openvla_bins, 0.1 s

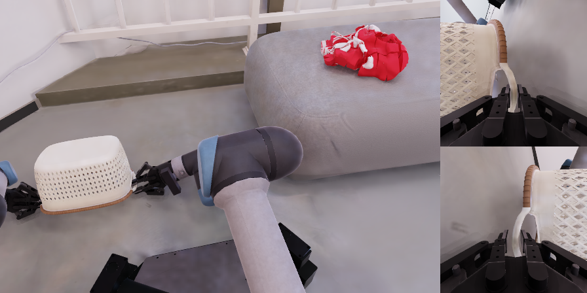R -289 137 1158, -91 38 14, -41 -82 -41, 21. L -577 183 1118, 91 12 39, -25 92 30, 11. Camera 965, 0 -71 -71

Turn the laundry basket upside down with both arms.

137 124 126 128 128 127 64 128 128 128 128 128 128 0
